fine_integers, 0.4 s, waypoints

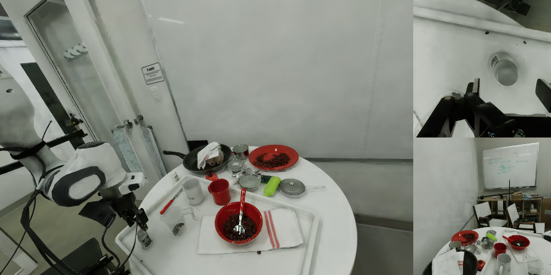R 323 97 103, 0 0 -100, -31 95 0, 67. Camera 290 -461 566, 57 72 -39, 70 -68 -24
32266,9706,10334,-4934,30993,54,6745

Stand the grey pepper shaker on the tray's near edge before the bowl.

32188,10009,5474,-4694,31106,59,6806
